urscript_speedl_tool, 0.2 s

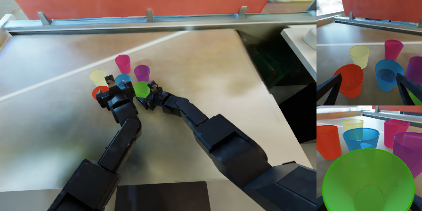R -78 565 393, -80 26 53, 55 0 83, 69. L -186 459 352, -47 26 85, 88 1 48, 91. Base. Camera 602, 0 87 50, 100 0 0

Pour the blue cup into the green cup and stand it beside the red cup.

speedl(in_tool([-0.002, 0.017, -0.010, -0.01, 0.00, -0.01]), a=5) # right
rq_move(97) # right
speedl(in_tool([0.000, 0.000, 0.000, 0.00, 0.00, 0.00]), a=5) # left
rq_move(26) # left
set_base([0.000, 0.000, 0.00])
